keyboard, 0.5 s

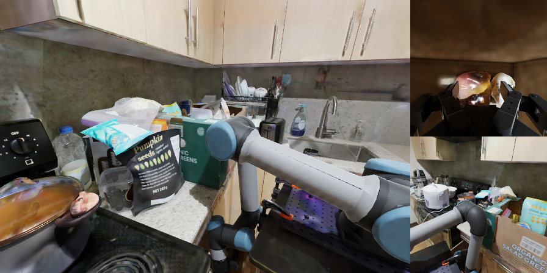R 92 815 431, 15 91 -39, -36 -32 -88, 70. Camera 885, 0 31 95, 100 -1 0

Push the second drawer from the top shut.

> a15 r18 s29 k9 j4 x9
